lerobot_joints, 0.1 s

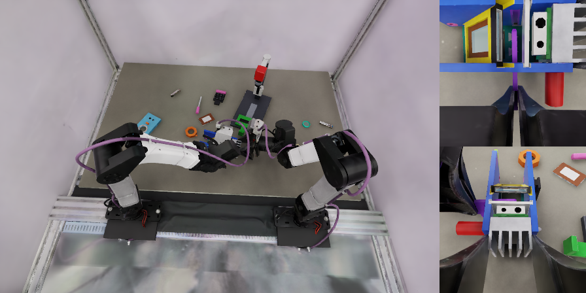R joints 20 91 22 44 -53 -22, 261 -72 73, 24 94 -25, 97 -24 1, 49. L joints -66 98 52 -14 -34 -42, 219 6 44, 68 -15 -72, -23 -97 -2, 5. Camera -192 -1 869, 49 1 -87, 4 -100 2
{"right_j1.pos": 20.3, "right_j2.pos": 91.0, "right_j3.pos": 22.0, "right_j4.pos": 44.1, "right_j5.pos": -52.6, "right_j6.pos": -21.9, "right_grip.pos": 56, "left_j1.pos": -65.7, "left_j2.pos": 98.0, "left_j3.pos": 52.1, "left_j4.pos": -13.9, "left_j5.pos": -34.3, "left_j6.pos": -42.5, "left_grip.pos": 5}

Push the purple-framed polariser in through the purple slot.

{"right_j1.pos": 20.3, "right_j2.pos": 91.0, "right_j3.pos": 22.0, "right_j4.pos": 44.1, "right_j5.pos": -52.6, "right_j6.pos": -21.9, "right_grip.pos": 40, "left_j1.pos": -65.2, "left_j2.pos": 98.6, "left_j3.pos": 52.5, "left_j4.pos": -13.1, "left_j5.pos": -34.5, "left_j6.pos": -41.1, "left_grip.pos": 0}
